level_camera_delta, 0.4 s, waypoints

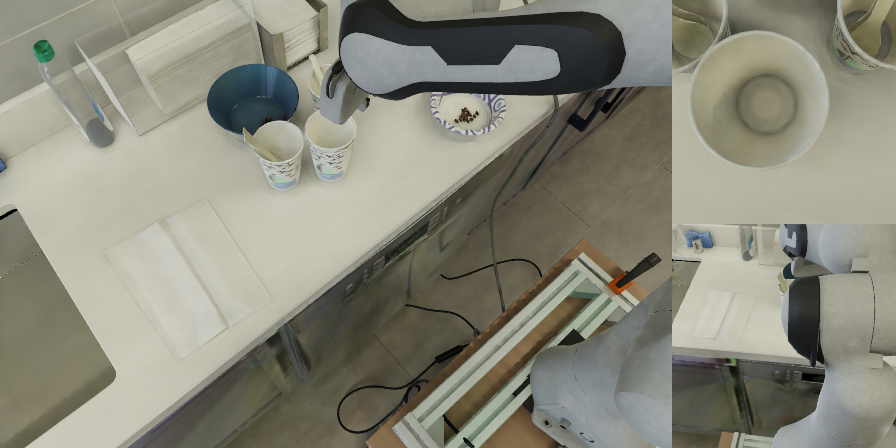R 52 546 488, 0 100 0, 57 0 82, 21. Camera 780, 1 89 45, 100 -1 0

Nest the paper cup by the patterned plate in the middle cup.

done
